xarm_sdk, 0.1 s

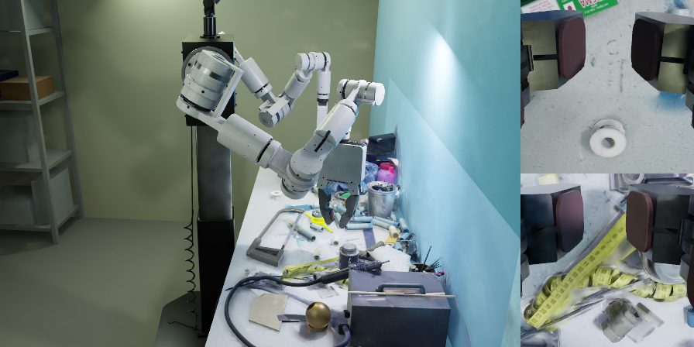R 418 -315 138, 0 -1 -100, 84 -54 1, 36. L 439 206 156, 0 0 -100, -20 -98 0, 38. Base. Camera 96 -1865 884, 4 94 -34, 100 -4 0
right.set_servo_cartesian([418.4, -315.4, 137.8, 179.6, 0.5, 57.3])
right.set_gripper_position(307)
left.set_servo_cartesian([438.7, 205.9, 155.5, -179.9, 0.3, -11.6])
left.set_gripper_position(318)
base.move(0.0, 0.0, 0.0)

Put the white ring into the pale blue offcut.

right.set_servo_cartesian([418.6, -315.4, 138.0, 179.6, 0.5, 57.3])
right.set_gripper_position(303)
left.set_servo_cartesian([438.7, 206.0, 155.6, -179.9, 0.4, -11.6])
left.set_gripper_position(317)
base.move(-5.9, -0.1, -1.1)
